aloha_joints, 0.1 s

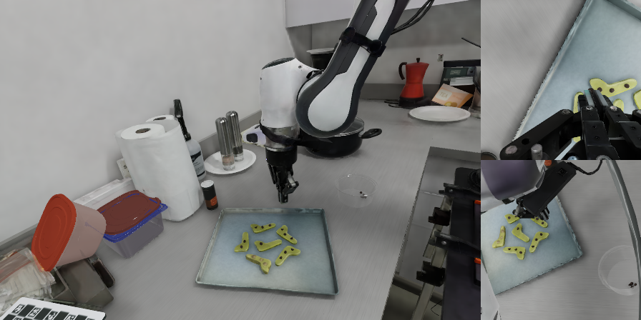R joints -2 28 15 -126 -16 154 -29, 535 141 90, 2 0 -100, -83 56 -1, 6. Camera 251 594 488, 60 -66 -45, -77 -62 -13
[-0.027, 0.481, 0.254, -2.208, -0.285, 2.686, -0.510, 0.07]

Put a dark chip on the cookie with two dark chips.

[0.040, 0.559, 0.243, -2.071, -0.274, 2.601, -0.407, 0.00]
